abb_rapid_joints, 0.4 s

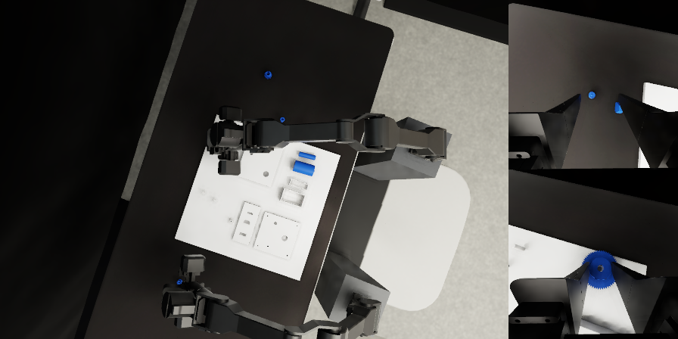R joints 21 139 112 -29 0 0, 560 -32 36, 53 21 -82, 36 -93 0, 29. L joints 13 120 88 -26 0 -3, 504 369 61, 51 12 -85, 28 -96 3, 57. Camera 414 40 1196, 2 -4 -100, -93 -38 0
T_ROB_R: MoveAbsJ [21.3,138.9,112.4,-28.9,-0.1,-0.1], vmax, fine, tool0;
T_ROB_R: g_MoveTo 29.2;
T_ROB_L: MoveAbsJ [13.4,120.1,88.0,-26.1,0.0,-3.3], vmax, fine, tool0;
T_ROB_L: g_MoveTo 56.8;

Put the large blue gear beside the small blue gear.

T_ROB_R: MoveAbsJ [18.5,127.8,109.6,-37.3,0.3,0.5], vmax, fine, tool0;
T_ROB_R: g_MoveTo 21.1;
T_ROB_L: g_MoveTo 57.2;
